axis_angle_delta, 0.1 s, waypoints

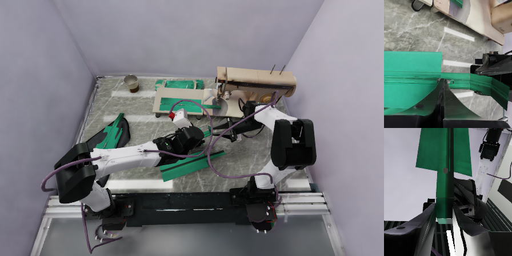R 243 -150 176, -2 92 -40, -98 -9 -17, 25. L 241 -89 167, 79 -38 -48, -2 -80 60, 0. Camera -134 -8 861, 51 -7 -86, -9 -100 2

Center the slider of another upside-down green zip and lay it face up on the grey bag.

right position: 0.1 0.0 0.3; rotation: 0.93 -0.27 0.26 1.1; gripper: 0.0
left position: 0.2 5.6 -4.0; rotation: 0.59 0.19 -0.79 2.0
